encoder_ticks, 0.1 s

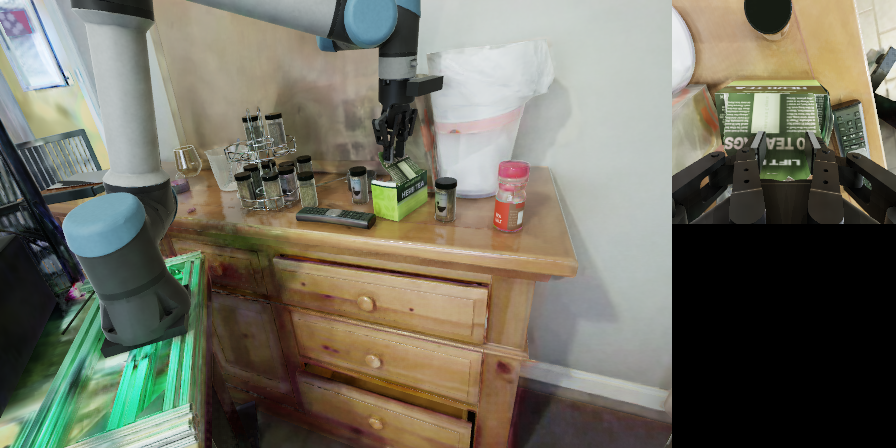R joints -188 -77 97 -106 -86 54, 568 68 145, -4 8 -100, -89 -46 0, 36. Camera 224 -609 355, 24 86 -44, 94 -32 -12
-96,1171,3147,837,1069,2665,36

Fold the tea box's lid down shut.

-79,1164,3170,808,1053,2709,36
